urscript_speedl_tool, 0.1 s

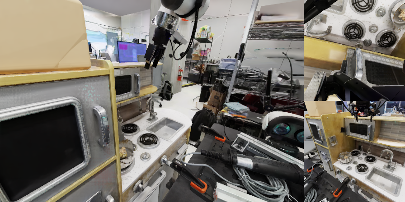R -4 63 596, -28 95 13, -39 1 -92, 88. Camera 544, 2 36 93, 100 -5 0

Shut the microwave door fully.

speedl(in_tool([0.000, 0.000, 0.000, 0.00, 0.00, 0.00]), a=5)
rq_move(1)
